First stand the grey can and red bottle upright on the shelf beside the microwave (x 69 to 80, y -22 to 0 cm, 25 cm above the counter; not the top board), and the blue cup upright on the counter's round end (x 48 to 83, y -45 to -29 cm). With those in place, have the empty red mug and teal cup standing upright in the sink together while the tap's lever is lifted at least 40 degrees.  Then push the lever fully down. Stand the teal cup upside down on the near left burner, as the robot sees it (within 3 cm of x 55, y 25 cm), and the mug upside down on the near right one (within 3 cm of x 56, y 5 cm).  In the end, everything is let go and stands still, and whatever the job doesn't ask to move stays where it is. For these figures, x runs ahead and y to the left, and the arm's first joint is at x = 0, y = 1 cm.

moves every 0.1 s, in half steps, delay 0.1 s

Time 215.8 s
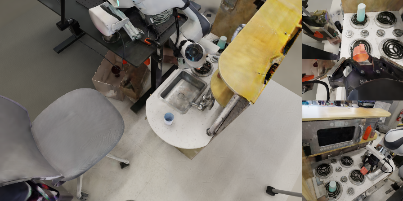C563 R571715421532580551580506440058e475582430

R534510517527498470490
R528512508518498478490
R526506506514498484490
R524500504512498486490
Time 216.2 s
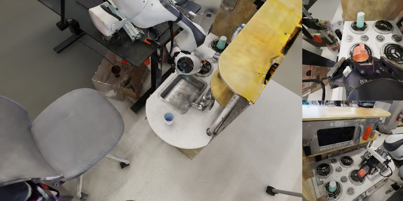C563 R573719424542570558580502440058e470593428

R520496502512498486490
R516496500512496488490
R514496500512496488490
R510496498510496490490
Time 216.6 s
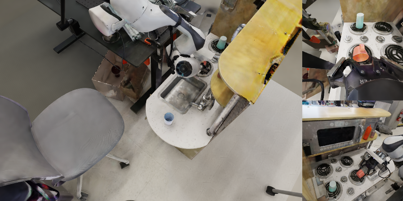C563 R575721425544567560580501440058e470597428

R510496498508498492490
R508494498506498492490
R508494500504498494490
R506494500504498494490
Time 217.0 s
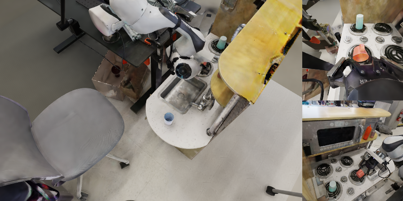C563 R575721425545565561580501440058e469599428

R506494500504498494490
R506494498504498494490
R504494498
R504494498
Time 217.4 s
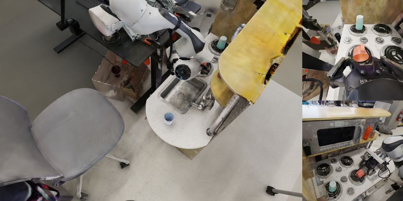C563 R576722425546563562580500440058e469600428

R502494500
R502494500
R500494500
R498496500
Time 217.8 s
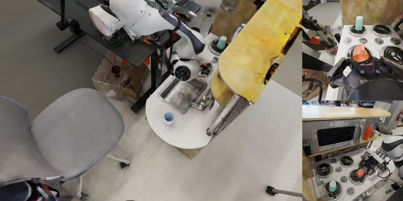C563 R576721425546562563581500441058e470600428

hold
hold
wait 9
R498498502500498502520
R498498502500498502520
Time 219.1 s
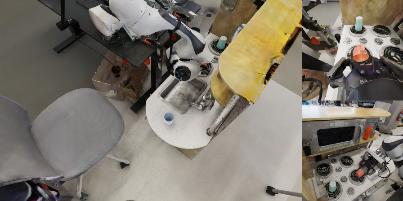C563 R576721425546562563581500441058e469600428

R498498500498500502520
R500500500498500502513
R500494500494500506500
R500490502490500508500
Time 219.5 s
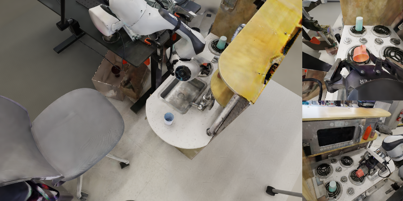C563 R576720425546562563581500441078e470599428

R500484502478500516500
R500480500470502521500
R496482500458502525500
R494482502449502529500
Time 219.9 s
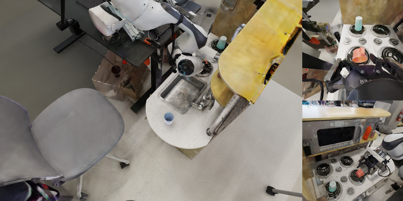C563 R577718424544568558580499440078e472593428

R490484502445502529500
R488484504443502529500
R488484502443502529500
R488484502443502531500
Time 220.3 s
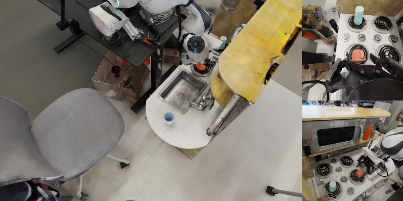C563 R578716424534585539580495440078e482578432

R490482502445502531500
R494480502445500531500
R498478504447500533500
R500478506449500533500
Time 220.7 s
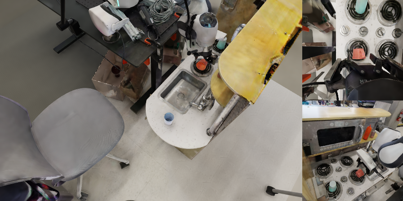C563 R576715424519597515580494441078e500564444

R502482508453500533500
R502488510455500533500
R498496512457500535500
R490502512459500539500
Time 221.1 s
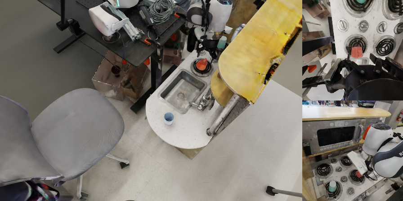C563 R578711424501600491581494441078e519556464

R492506508461500539500
R496506502463500539500
R498512496474498528500
R500522490484496518500
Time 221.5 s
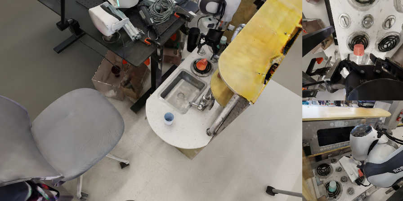C563 R577708427483595474580498440078e528555480

R496532486492496510500
R492536482496496508500
R492536486496494506500
R496536492498494506500
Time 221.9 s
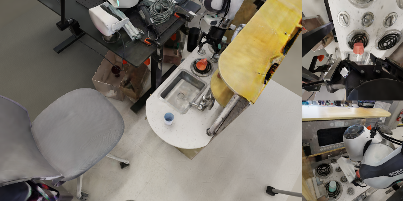C563 R577707426479593470580499439078e531555484

R500532496498496504500
R502524498
R504512500
R504502502
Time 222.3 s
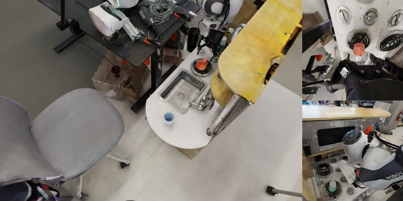C563 R576711425477592468581500441078e532558483

R504496504
R502494504
R498494504
R496494504
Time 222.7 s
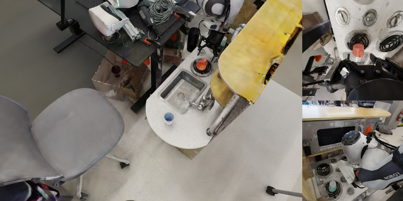C563 R577712425477592468581499441078e533559483

R496494504
R496494504
R496494504
R496494504
R496494502
R496494504
R494496504
R494498504
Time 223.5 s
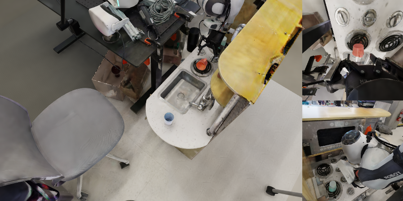C563 R577711425477592468581499441078e532559483

R496500502
hold
hold
hold
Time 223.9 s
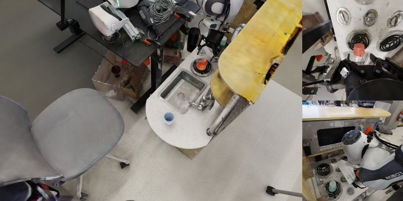C563 R576711425477592468581500441078e532559483

hold
R502506500
R502512498
R502518498
R502524498
R502530496
R504536496
R504538494
R508540492
R512536492
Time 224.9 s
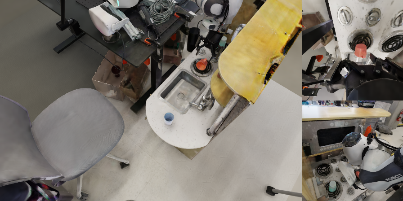C563 R575713426476592469581501441078e533560482

R516536490
R520538488
R520540486
R520542486
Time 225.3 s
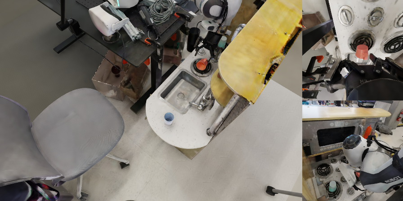C563 R574715426475592469580501441078e533561482

R520544486
R520546486
R520546486
R520544486
